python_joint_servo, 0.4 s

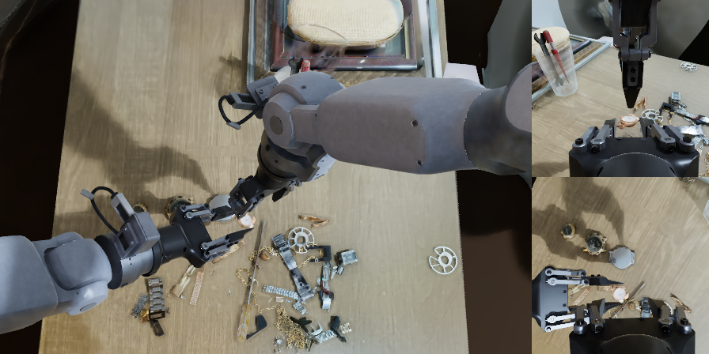R joints 16 73 -100 68 129 -38 7, 447 -53 130, -8 21 -97, 44 -87 -22, 64. L joints 8 -64 95 -64 -66 -23 1, 437 -30 90, 33 -76 -57, -91 -40 1, 34. Camera 151 -45 1163, 31 -2 -95, -7 -100 0
right.servo_j([0.272, 1.266, -1.743, 1.186, 2.252, -0.659, 0.130])
right.gripper.move(0.064)
left.servo_j([0.141, -1.113, 1.657, -1.118, -1.150, -0.397, 0.014])
left.gripper.move(0.034)

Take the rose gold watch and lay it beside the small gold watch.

right.servo_j([0.315, 1.196, -1.876, 1.264, 2.137, -0.561, 0.013])
left.servo_j([0.121, -1.015, 1.673, -1.189, -1.133, -0.428, -0.008])
left.gripper.move(0.000)
